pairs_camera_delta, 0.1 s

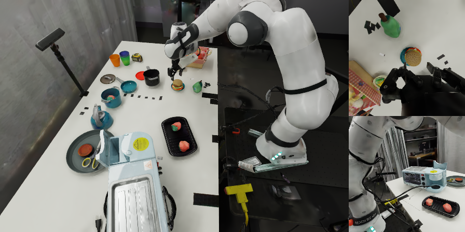R 15 -259 1148, -2 63 77, -71 54 -46, 71. Camera 823, 0 -63 -78

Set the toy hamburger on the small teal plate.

position x=+10 y=-6 z=-14 rotation rx=+0.1 ry=+1.4 rz=-0.5 grip=+17
